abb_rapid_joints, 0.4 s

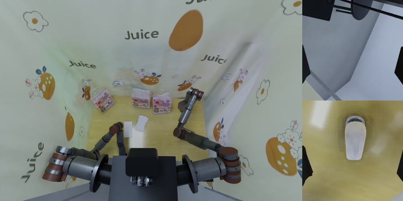R joints -59 111 126 -98 -42 116 -58, 457 -328 78, -12 -7 -99, 47 -88 1, 72. L joints -87 -100 136 -123 -66 136 -37, 25 182 105, -83 -3 -56, -52 -33 79, 72. Camera 1 -24 1309, 40 0 -92, 1 -100 1
T_ROB_R: MoveAbsJ [-59.0,111.0,126.5,-98.4,-42.1,115.6,-57.7], vmax, fine, tool0;
T_ROB_R: g_MoveTo 72.0;
T_ROB_L: MoveAbsJ [-86.9,-99.5,136.4,-122.8,-66.0,135.6,-37.0], vmax, fine, tool0;
T_ROB_L: g_MoveTo 72.0;

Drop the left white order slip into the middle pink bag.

T_ROB_L: MoveAbsJ [-93.2,-98.9,139.4,-124.0,-66.4,135.7,-37.0], vmax, fine, tool0;
T_ROB_L: g_MoveTo 71.9;
